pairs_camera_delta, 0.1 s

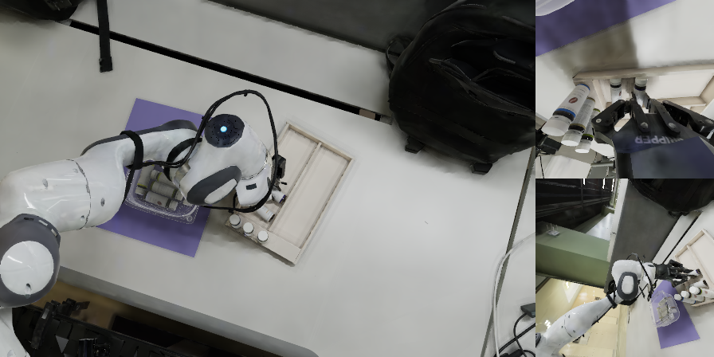R 11 31 1324, 25 34 91, 58 -80 14, 22. Camera 1334, -1 -19 -98

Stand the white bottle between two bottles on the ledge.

position x=-6 y=-3 z=-34 rotation rx=-0.4 ry=-0.4 rz=+0.3 grip=-22
